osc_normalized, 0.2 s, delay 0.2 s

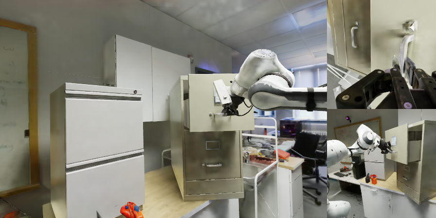R 515 -208 539, 70 -39 -59, 51 -32 80, 12. Camera 43 514 555, 81 -58 2, -58 -81 -3

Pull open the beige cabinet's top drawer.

[-0.144, 0.091, 0.000, 0.000, 0.000, 0.000, 0.99]
